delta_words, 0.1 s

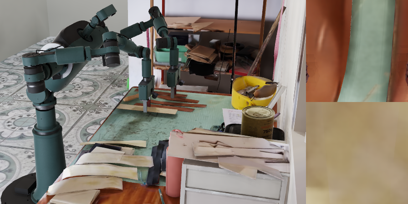R -29 858 2017, 0 100 0, -24 0 -97, 59. L 108 849 2172, 0 100 0, -24 0 -97, 44. Camera 891, 0 38 92, 100 0 0

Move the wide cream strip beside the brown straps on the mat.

R left 5 down 13 away 21 tipaway 0 close 7 L right 0 close 1
